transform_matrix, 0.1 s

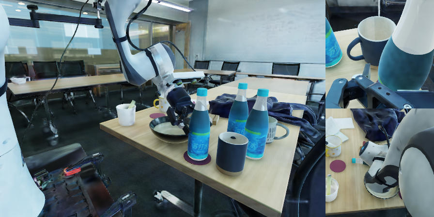R 488 -77 99, -8 -83 -56, -100 9 0, 90. Camera 91 -380 325, 60 74 -30, 78 -62 0
matrix: -0.055 -0.995 -0.077 0.488 -0.553 0.095 -0.828 -0.077 0.832 -0.003 -0.555 0.099; gripper: 0.090

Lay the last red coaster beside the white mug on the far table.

matrix: -0.061 -0.995 -0.073 0.491 -0.555 0.095 -0.827 -0.053 0.830 -0.010 -0.558 0.113
